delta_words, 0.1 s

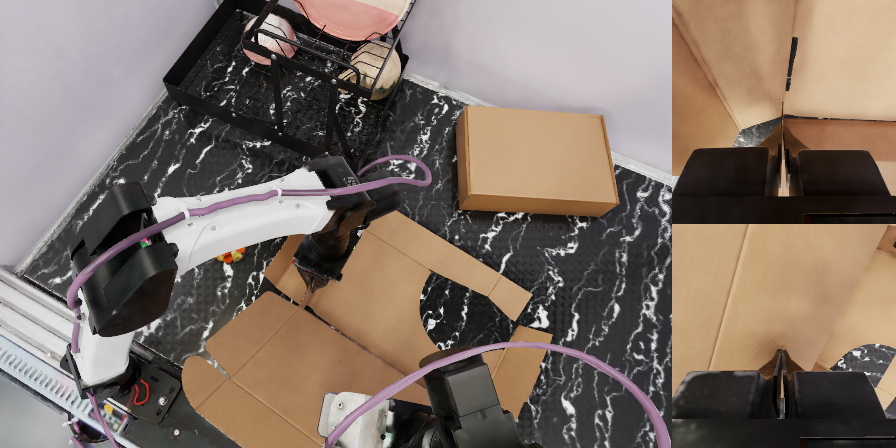R 64 596 -54, -54 84 8, 18 2 98, 0. L -39 706 162, -8 99 -13, 87 1 -48, 1. Camera 750, -1 94 35, 100 1 0

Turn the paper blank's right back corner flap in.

R right 1 up 1 away 1 tipaway 0 L left 11 near 9 tipnear 3 cw 1 tipleft 2 close 1
